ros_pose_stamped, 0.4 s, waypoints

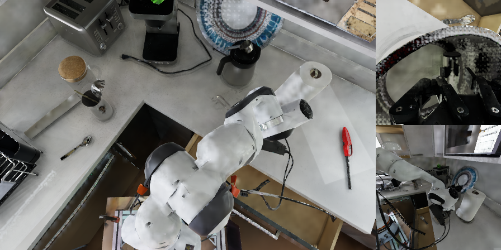R 383 -323 35, 2 41 -91, 13 90 41, 40. Camera 85 -85 1015, 34 0 -94, -1 -100 0
pose: {position: {x: 0.3835, y: -0.3232, z: 0.0347}, orientation: {x: -0.064, y: -0.976, z: -0.210, w: 0.005}}
gripper: {position: 0.0400}

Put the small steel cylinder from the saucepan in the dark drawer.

pose: {position: {x: 0.3901, y: -0.3250, z: 0.0269}, orientation: {x: -0.065, y: -0.976, z: -0.209, w: -0.012}}
